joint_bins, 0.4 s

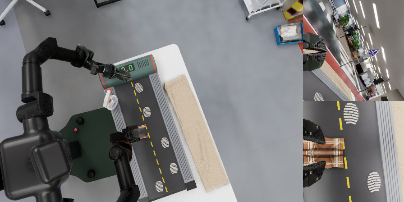R joints 88 -159 -64 -113 -150 -16 -69, 410 12 96, 35 -1 -94, -5 -100 0, 40. L joints -21 80 -71 -83 37 -61 12, 452 341 212, 84 -54 4, -48 -78 -39, 0. Camera 490 21 1477, 4 12 -99, 97 -25 1

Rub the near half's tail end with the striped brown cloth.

131 126 131 131 130 127 130 93 128 128 128 128 128 128 128 0
